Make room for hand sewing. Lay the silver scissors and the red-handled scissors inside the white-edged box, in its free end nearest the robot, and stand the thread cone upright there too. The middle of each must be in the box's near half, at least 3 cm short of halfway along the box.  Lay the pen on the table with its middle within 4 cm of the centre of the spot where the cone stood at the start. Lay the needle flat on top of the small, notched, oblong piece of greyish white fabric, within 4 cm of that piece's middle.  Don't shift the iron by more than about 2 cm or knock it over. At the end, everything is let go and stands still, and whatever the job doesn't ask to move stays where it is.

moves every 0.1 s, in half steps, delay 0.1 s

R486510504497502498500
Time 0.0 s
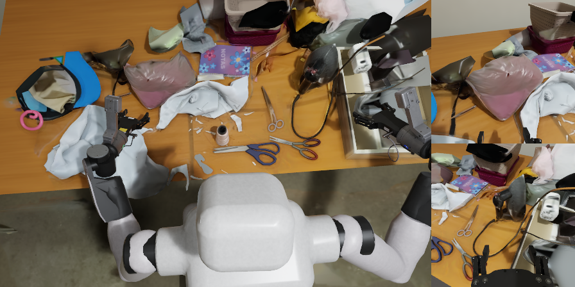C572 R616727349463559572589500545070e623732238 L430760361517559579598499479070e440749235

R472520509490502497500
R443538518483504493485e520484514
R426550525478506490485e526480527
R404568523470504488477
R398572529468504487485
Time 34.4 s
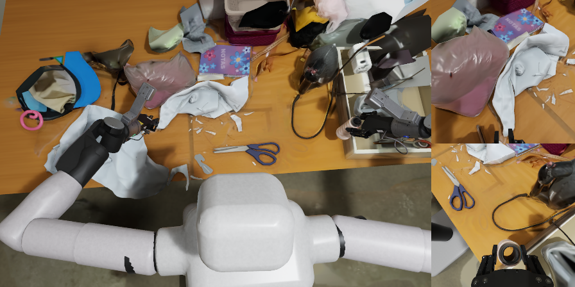C572 R614741342453581534559500581040e642663243 L444768359525583550585506448018e393688257

R614534498498514499490 L465520505493466496506
R594566496498512499490 L462524506493468496500
R547586495497506501490 L461524508497472498500
R515586497 L467522506497476498500
R498566499 L473520503497480498500
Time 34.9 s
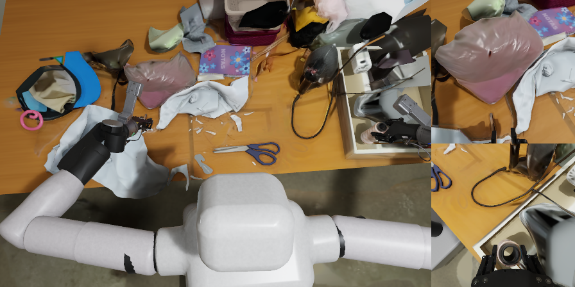C572 R636753342457582538566500575040e643666246 L435773360513585552596501474025e393689258

R499548497 L478516506497484498500
R502532501 L484512504498488499500
R500528500 L486508504499492502500
R502514501 L493506500
R500504500 L496502500
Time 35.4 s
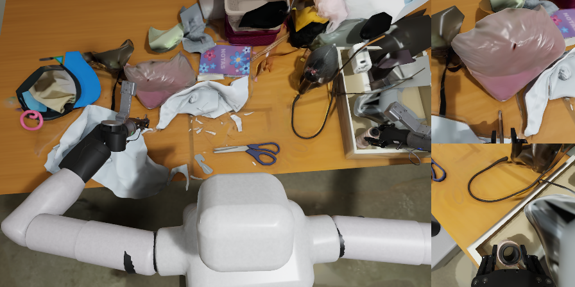C572 R635763342457582537566500575040e644669250 L431776361508586551599500484025e393690260

L497502498
L496502500
hold
hold
hold
hold
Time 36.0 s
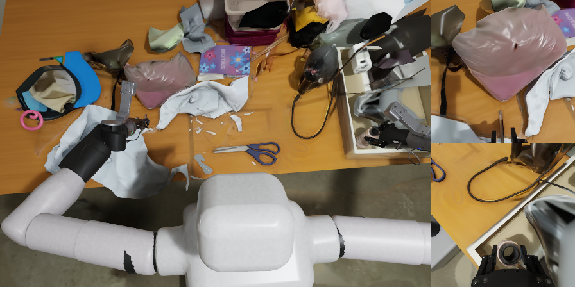C572 R635763342457582538566500575040e644669250 L431777361508586551599500485025e393690260

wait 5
R501502498500502500514 L501506503
R501502498500502500511 L501512505
R501502498498500499518 L502522508501498498500
R499496502500498500509 L503528511
R504482498502498501506 L502530508498498499500
R511472493 L502528508
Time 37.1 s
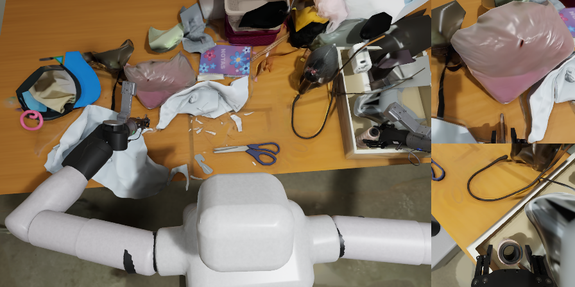C572 R635764341457582537566501575057e644668249 L431781363507585551599500486025e394692262

R525448484 L501524505
R530428480 L502520504
R531420483 L503516502
R525424484 L502514501
R518442489 L502514501
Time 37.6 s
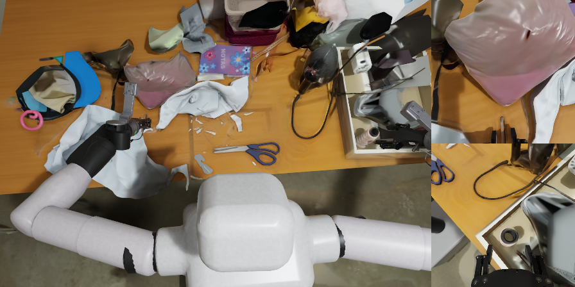C572 R641750336457582537566501575058e642663244 L431785364507586551599500487025e395694265

R513458494 L503514499
R506478497 L503508499
R504490500 L501504498
R502496501
R502496501
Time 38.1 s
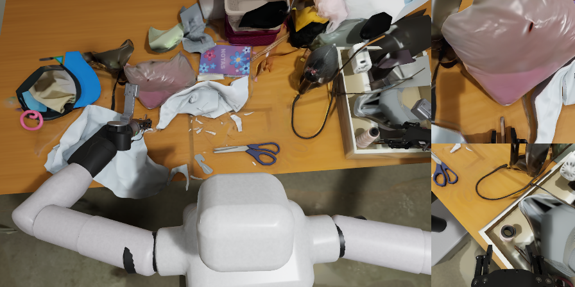C572 R643744335457582537566501575058e641661241 L431787364507586551599500487025e396694266

R501496503
R501496503
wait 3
L500500500500500500491
L500502500500500500491
L500502500500500500485
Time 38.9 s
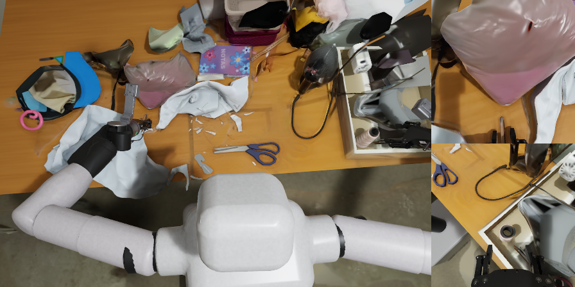C572 R643743335457582537566500575058e641661241 L431788364507586551599500486021e396695266

L500504500500500500490
L502504501500500500492
L500504500
L500504500500500500493
L501502498500500500494
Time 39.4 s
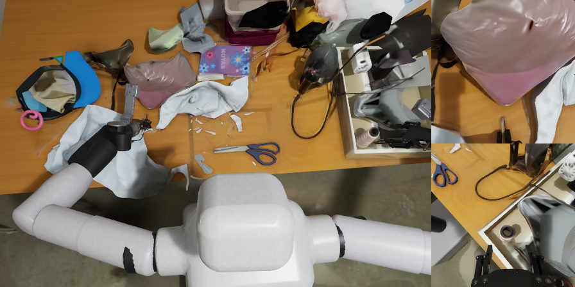C572 R643743335457582537566500575058e641661241 L431788365507586551599500487006e396695266

L502486497500500500494
L502468497
L515444495
L529428494
L533440494
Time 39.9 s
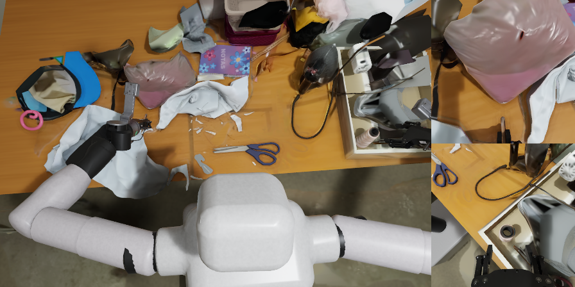C572 R643743335457582537566500575058e641661241 L433782362507586550599499487006e395693264

L524456498
L512478500
L503488502
L499494502
L499494502
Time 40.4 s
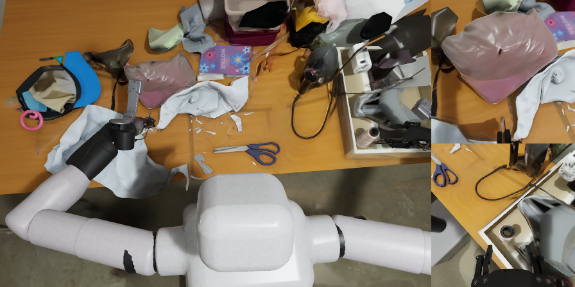C572 R643743335457582537566500575058e641661241 L437775361508586551599499486006e394691263

L498494503
L498494503
L499496502
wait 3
L516496496500506500494
L533494491500514500494
L562490480501528498494
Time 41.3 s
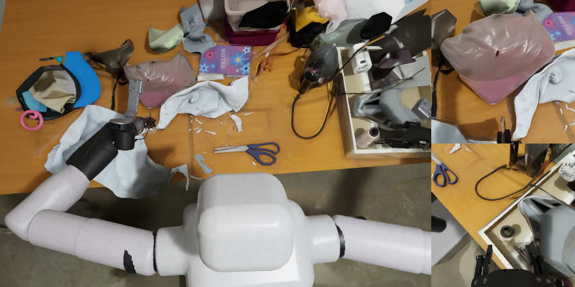C572 R643743335457582537566500575058e641661241 L439774361509586551599500484006e394691263

L582486473501538498494
L605488466502550497494
L618488464504558498494
L623498462504554498494
L624502465502550497494
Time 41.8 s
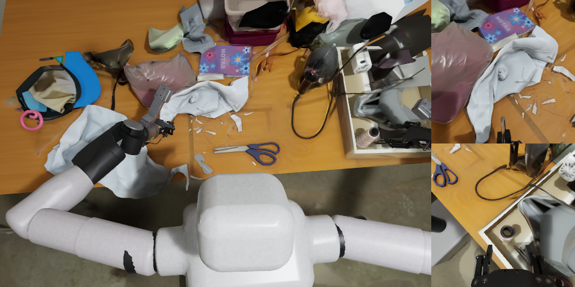C572 R643743335457582537566500575058e641661241 L462771354529584546584500446006e395691265

L626512469499542497494e522538547
L626520473501534498494e531548555
L630534473500534496494
L626544477499536497494
L608546484501532498494
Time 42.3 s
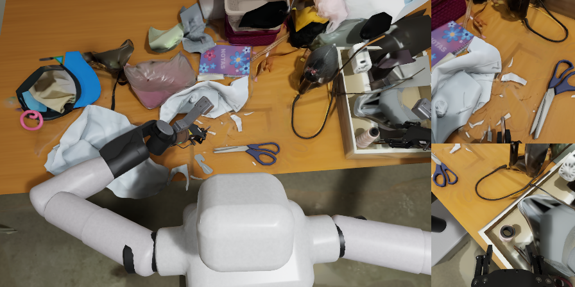C572 R643743335457582537566500575058e641661241 L493775348545582535561500421006e401699277

L596544486501528498494
L555546488498516499494
L526544492e520534509
L506540494e511530497
L506532494
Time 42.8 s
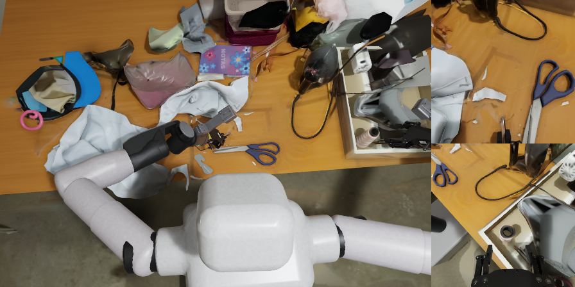C572 R643743335457582537566500575058e641661241 L508785346550582528548501412006e410706287

L502518497
L502508497
L502504497
L502504497
L502504497
L502504497
L500504496
hold
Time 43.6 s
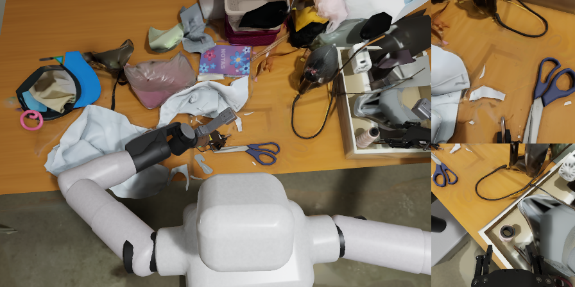C572 R643743335457582537566500575058e641661241 L509788346550582528548500412006e411708287

hold
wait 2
L500500500500500500514
L500498500500500500508
L500498500500500500514
L500496500500500500507
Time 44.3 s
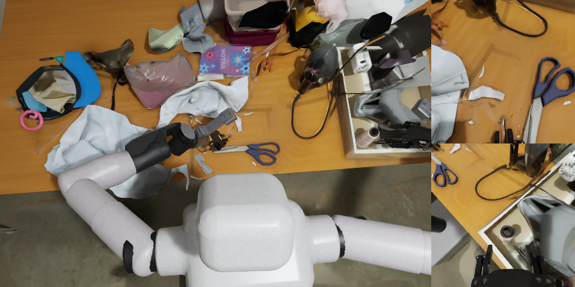C572 R643743335457582537566500575058e641661241 L509788346550582527548500412015e410708286

L493484496500500500505
L487472495
L474448492
L468430488
L468424488
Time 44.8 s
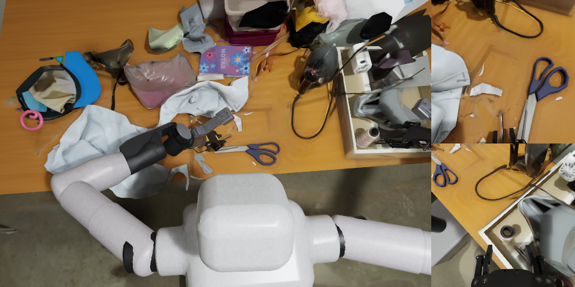C572 R643743335457582537566500575058e641661241 L505781343550582526548499412021e407705284

L473424491
L481442494
L487458499e488492481
L494480499e494502490
L499492502
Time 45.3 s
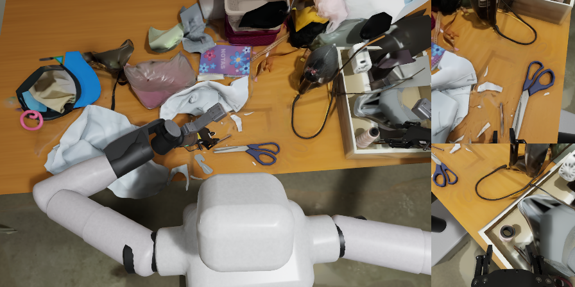C572 R643743335457582537566500575058e641661241 L500768341550582527548500412021e401699278

hold
hold
hold
hold
hold
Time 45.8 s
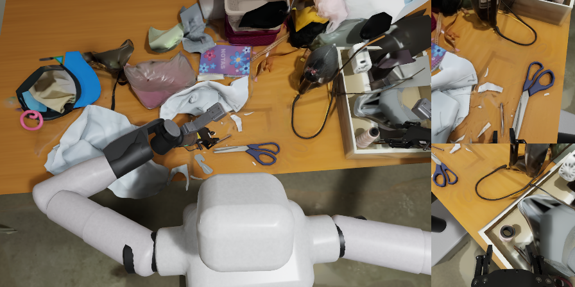C572 R643743335457582537566500575058e641661241 L500768341550582527548500412021e401699277

hold
hold
hold
hold
hold
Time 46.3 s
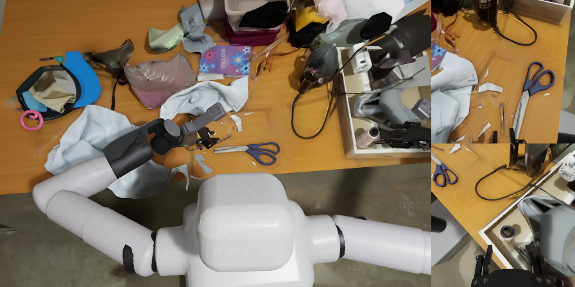C572 R643743335457582537566500575058e641661241 L500768341550582527548500412021e401699277

hold
hold
hold
hold
hold
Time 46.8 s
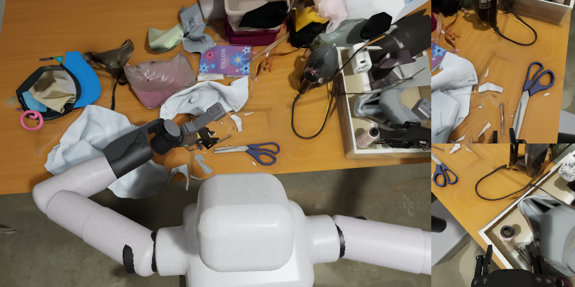C572 R643743335457582537566500575058e641661241 L500767341550582527548500412021e401699277

done
